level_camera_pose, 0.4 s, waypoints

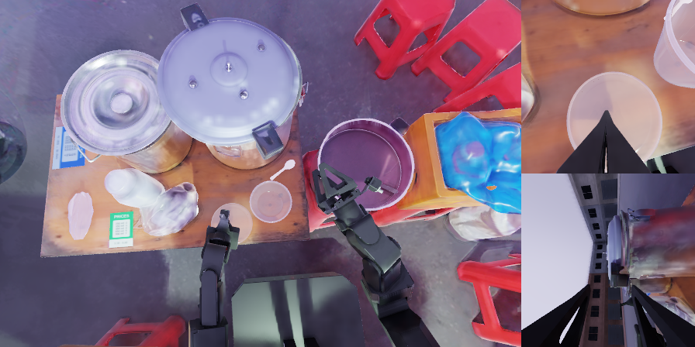R 132 683 167, -52 -3 85, -8 100 -1, 58. L -120 1047 73, 11 81 58, 98 0 -19, 0. Camera 1068, -1 97 23, 100 1 0
R533671292448497585492600499058 L470762268511581558598500481000

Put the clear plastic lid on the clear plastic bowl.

R533670291447497584492600498058 L469764261511582556598500482000
